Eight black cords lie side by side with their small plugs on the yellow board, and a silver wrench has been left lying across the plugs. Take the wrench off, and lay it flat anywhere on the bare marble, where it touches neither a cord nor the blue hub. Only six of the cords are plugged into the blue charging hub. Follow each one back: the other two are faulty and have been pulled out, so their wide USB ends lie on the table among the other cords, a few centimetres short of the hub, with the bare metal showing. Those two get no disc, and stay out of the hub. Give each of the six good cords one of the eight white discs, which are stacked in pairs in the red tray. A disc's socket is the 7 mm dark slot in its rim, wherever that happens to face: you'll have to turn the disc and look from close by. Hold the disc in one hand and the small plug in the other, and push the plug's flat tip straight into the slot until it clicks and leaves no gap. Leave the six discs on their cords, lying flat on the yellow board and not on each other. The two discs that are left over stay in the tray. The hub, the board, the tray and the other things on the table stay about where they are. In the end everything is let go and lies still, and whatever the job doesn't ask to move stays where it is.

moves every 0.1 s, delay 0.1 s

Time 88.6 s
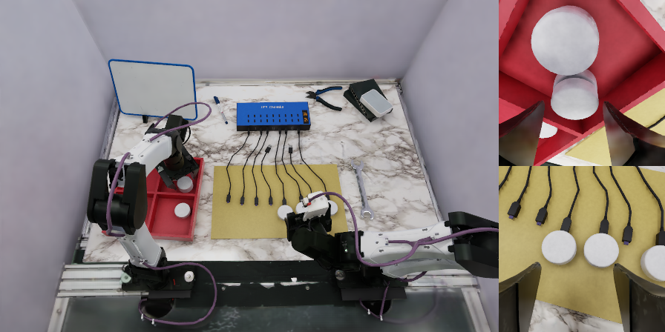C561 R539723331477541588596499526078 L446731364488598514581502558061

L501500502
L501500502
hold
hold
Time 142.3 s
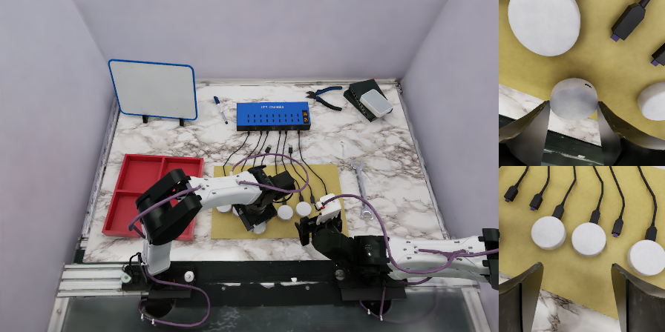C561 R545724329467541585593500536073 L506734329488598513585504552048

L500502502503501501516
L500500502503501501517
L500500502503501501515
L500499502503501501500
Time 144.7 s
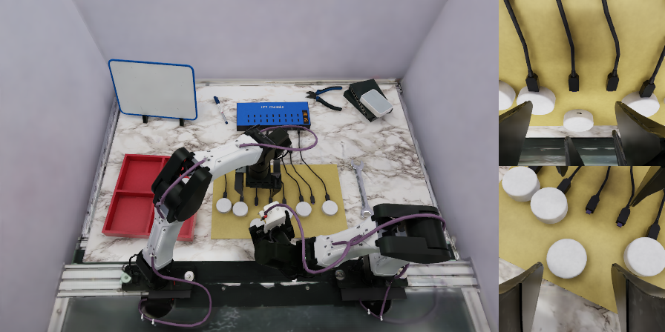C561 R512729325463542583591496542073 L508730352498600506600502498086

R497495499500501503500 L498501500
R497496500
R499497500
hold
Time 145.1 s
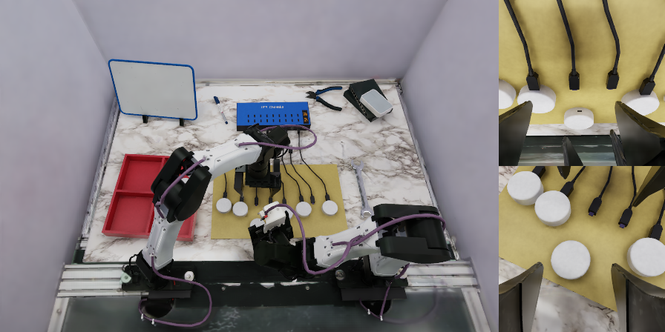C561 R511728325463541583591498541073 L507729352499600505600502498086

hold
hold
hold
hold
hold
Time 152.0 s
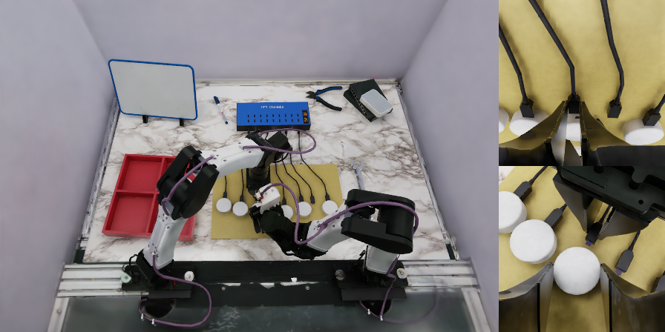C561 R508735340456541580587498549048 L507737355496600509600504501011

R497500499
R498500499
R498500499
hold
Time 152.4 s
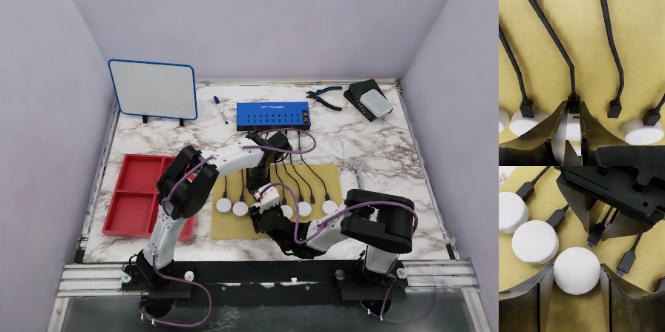C561 R507735340455541579587498550048 L507737355496600509600504501011

hold
hold
hold
hold
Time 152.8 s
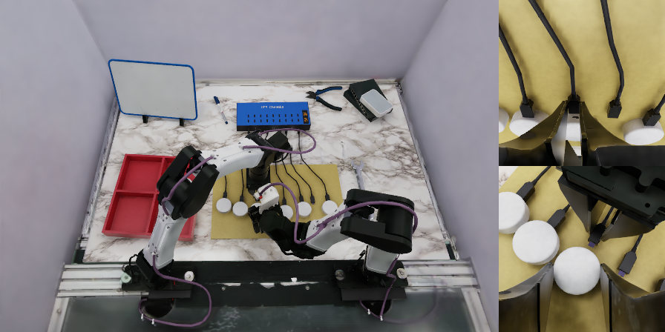C561 R507735340455541579587498550048 L507737355496600509600504501011

L501499498498501499490
L501499495497502499490
L502499494497502498490
L502499493496502498490
L502499494497502498490
L501499494497502499490
L501499495497502499490
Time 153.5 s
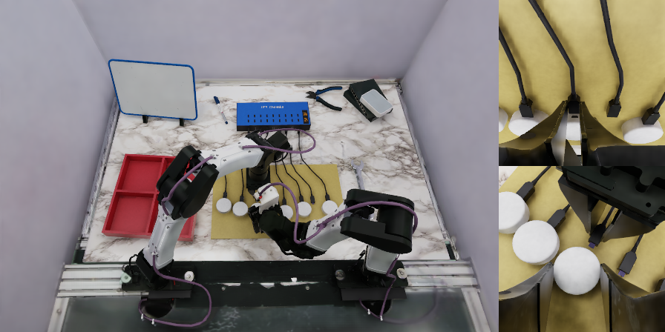C561 R507735340455541579587498550048 L507737355497600508600503501011

L501499495497502499490
L500499495498502499490
L500499496
L499499497
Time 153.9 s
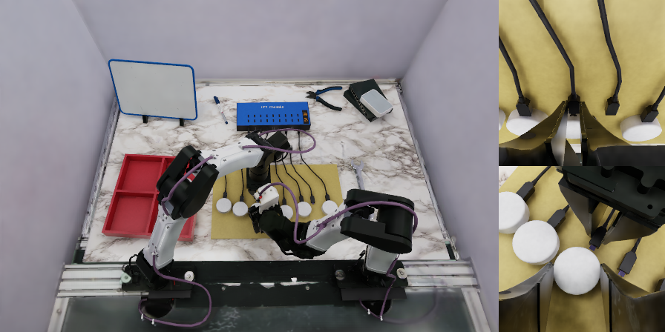C561 R507735340455541579587498550048 L508737354498600507600502501011

L498499498
L498499498
L498500498
L499500499
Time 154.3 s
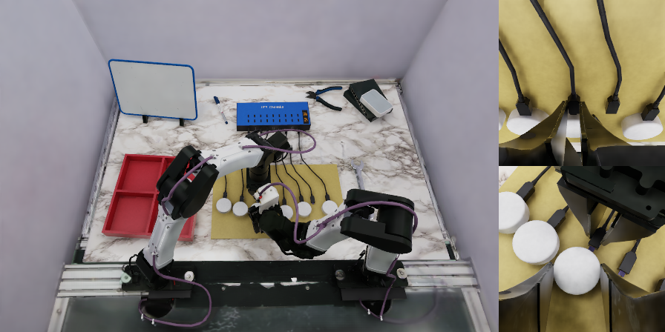C561 R507735340455541579587498550048 L508737354499600506600501500011

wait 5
L498499499
L497499498500500501490
L498499498
L499499498499500501490
R503503500499500499490 L498498494497500501490
R505506499499500497490 L498497490495500500490
R506503502500502498490 L496496480490501501490
R506500505501503498490 L493495471486501502490
R507499508502505498490 L491495464483501503490
R508497510503506499490 L489495458481502504490
R509496511503506499490 L488495456481502505490
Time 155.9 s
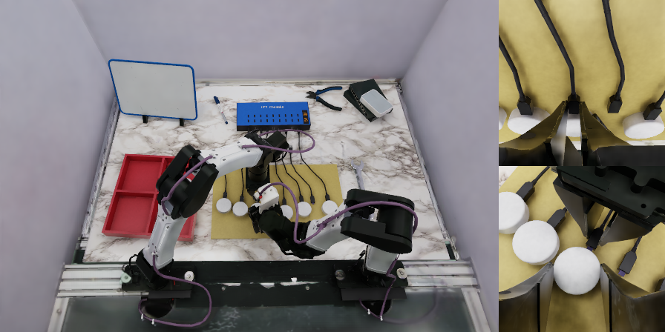C561 R507735340455541579587498550048 L508737353499600504600501500012

R509495513504507499490 L487495454480502506490
R509495512504507499490 L487495455481502506490
R509495512504507499490 L487495459483502506490
R508497509503505499490 L489496468487502505490
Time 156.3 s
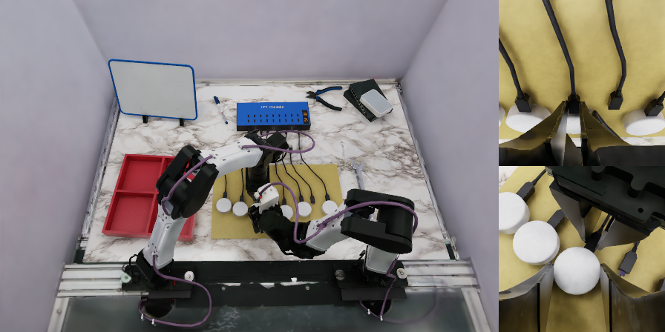C561 R507735340455541579587499550048 L508737352499600502600501500012

R507499507502504499490 L491498475490501505490
R506500505501503498490 L493498481492501504490
R505501504501502498490 L494499485494501503490
R505502503 L495499488495501503490
R504501502500501498490 L496499491497501503490
R503501502 L497499494499501503490
R502501501500501499490 L498499497500501502490
R501500500 L499499499502500502490
R501500500500500500490 L500500502503500501490
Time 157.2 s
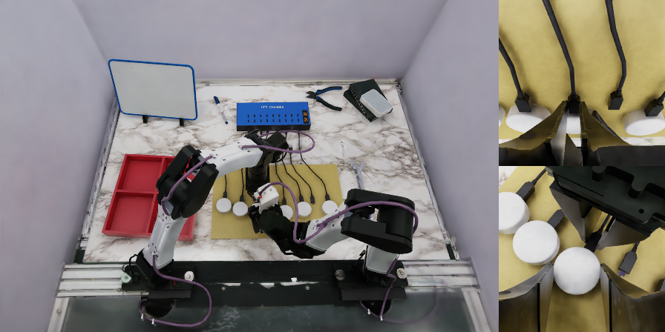C561 R507735340455542579587498550048 L508737352499600502600501500012

R500500499 L500500503504500501490
L500499503504500501490
L499499502503500502490
L499499502503500502490
L499499502503500502490
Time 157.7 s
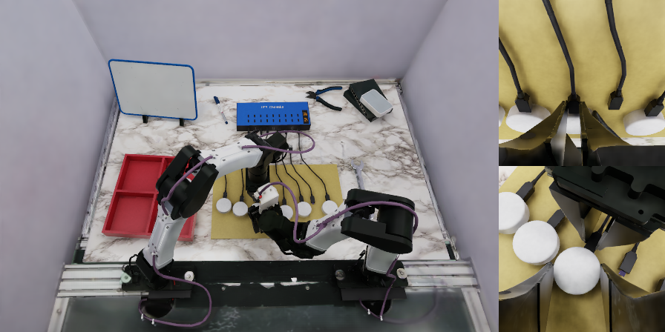C561 R507735340455542579587499550048 L508737352499600503600501500012

L499500502503500502490
L499500502
L498500502
L498500501
L498500501
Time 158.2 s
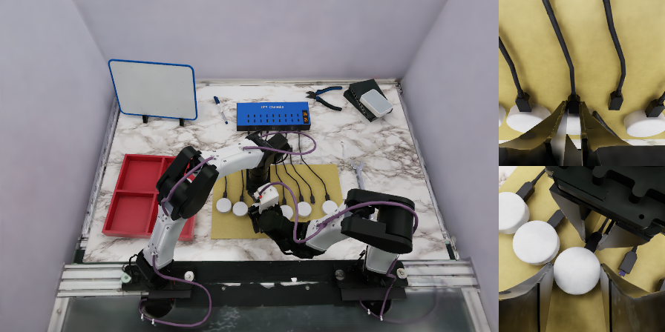C561 R507735340455542579587499550048 L508737352498600504600502499012

hold
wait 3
R499497501501500502490 L502499501500500499490
R497494502501500503490 L505498502501500497490
R497494501501500503514 L505498502501500497514
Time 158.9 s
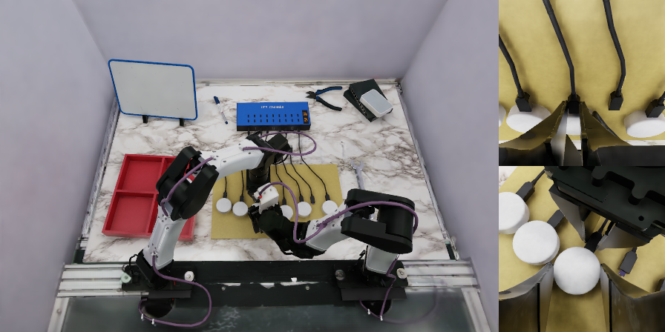C561 R507735340456542579587499550048 L508737352498600505600502499012

R496494501501500503510 L505498502501500498513
R496494501501500503508 L505498502500500498512
R495493501501499504500 L507497502500500497500
R493492501501499505500 L507497501500500497500
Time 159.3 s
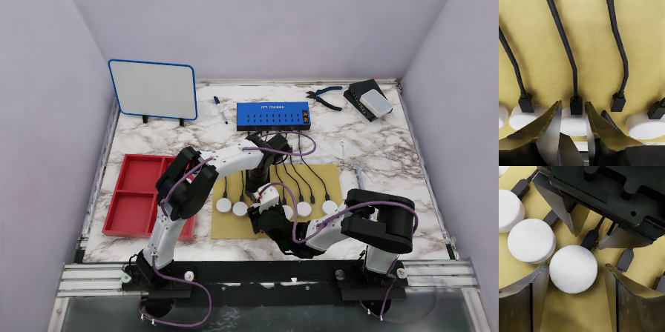C561 R508735341457542580587497549058 L507737352497600506600503499024

R492492500501499505500 L507497501499500496500
R493492500501498505500 L507497501499500497500
R494483498501499504500 L505487503
R496475497500499503500 L503476506
R503468491499499500500 L499468508498500500500
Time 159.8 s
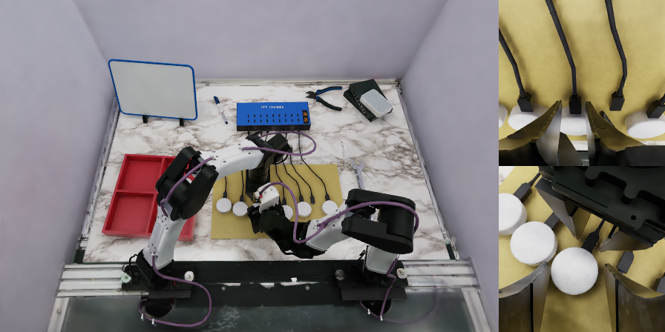C561 R507733341456541580587498549058 L508737352497600506600503499024

R510469486498499496500 L494463508496500502500
R529473480498499493500 L491454508496500503500
R546477478498499491500 L490449506495501504500
R544483484498500493500 L493458505496502502500
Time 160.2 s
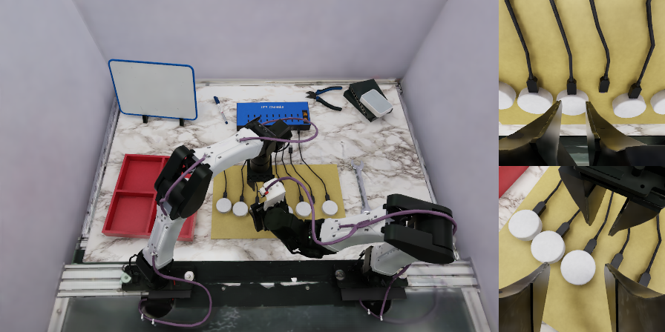C561 R510720338454538580587502550058 L509725357499600507600501501024

R537494488498501494500 L496469503498502501500
R522510492498500492500 L494489498496502502500
R515521494497500490500 L494499496496502503500
R511521494497499491500 L496502497497502502500
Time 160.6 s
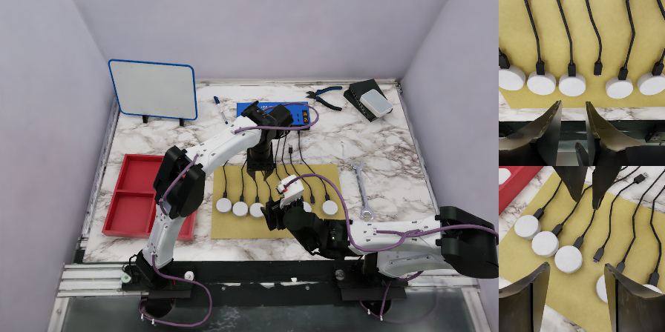C561 R518711335453536581587504549058 L509714359499600507600501501024

R508516495498499493500 L498502500498502501500
R506514496498499494500 L499502501
R506514496498499495500 L499503501
R505512496498500495500 L499503501
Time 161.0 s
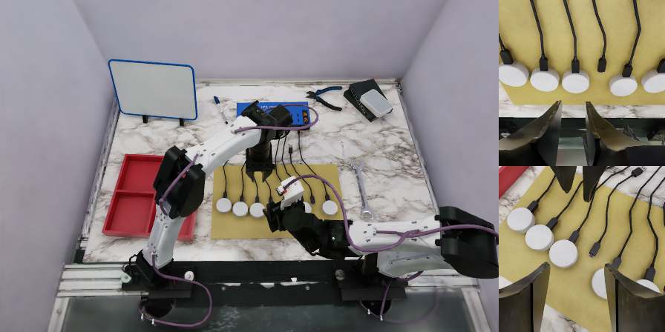C561 R519713335454539580587501549058 L508714358498600506600502501024

R503510497499500496500 L499504501
R501506498 L500504501
R500502500 L500504500
L501504500
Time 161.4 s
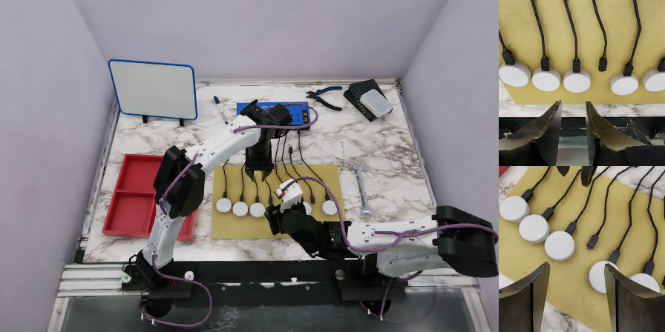C561 R520716334456542579587498550058 L508714358498600506600502500024

L500503499
hold
hold
hold
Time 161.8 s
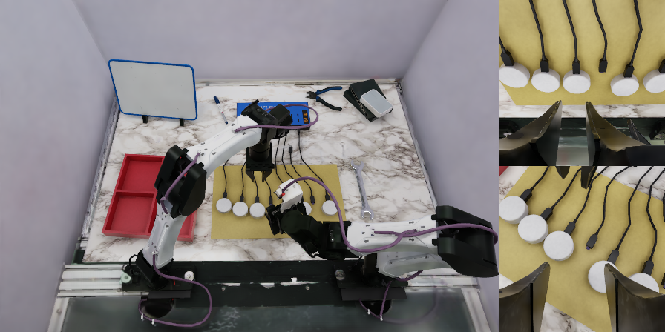C561 R520716334456542580587498549058 L508715358498600505600502499024

hold
hold
hold
hold
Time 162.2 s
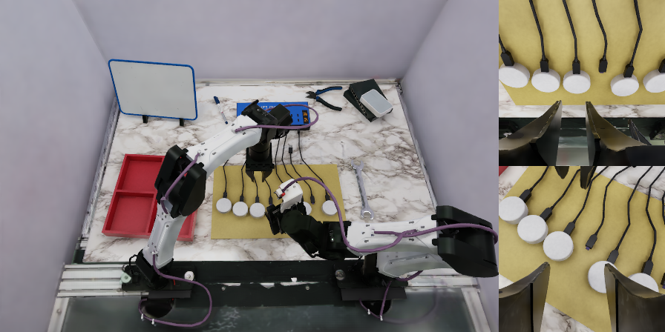C561 R520716334456541580587498549058 L508715358498600505600502499024

hold
hold
hold
hold
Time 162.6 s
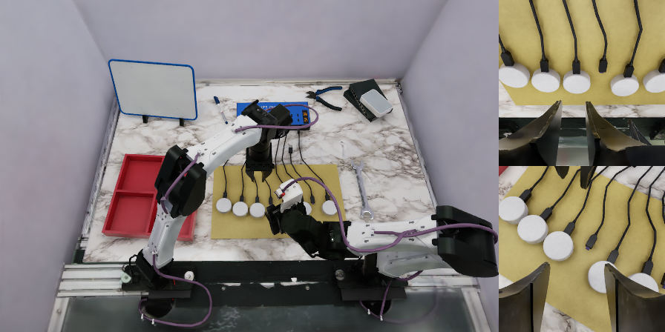C561 R520716334456541580587498549058 L508715358498600505600502499024

hold
hold
hold
hold
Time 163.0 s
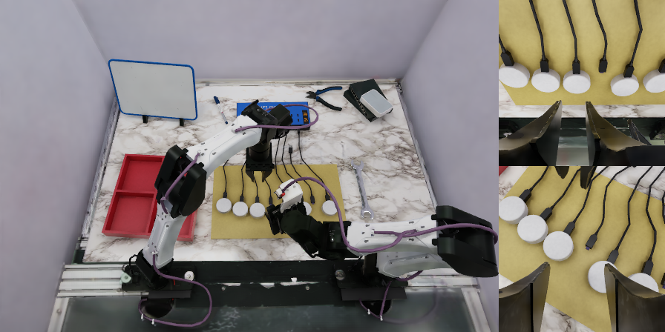C561 R520716334456541580587498549058 L508715358498600505600502499024

done
